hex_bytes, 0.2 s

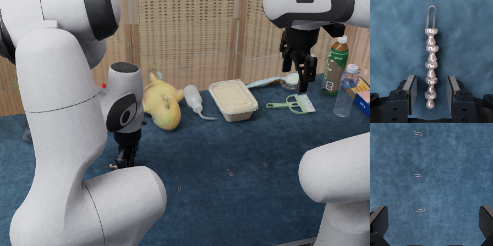R 262 604 970, 1 100 5, 23 4 -97, 85. L -160 910 995, -5 100 1, 27 0 96, 30. Camera 930, 0 60 80, 100 0 0

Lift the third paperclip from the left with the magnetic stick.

8008008008008008000038108007677F88037FFA06
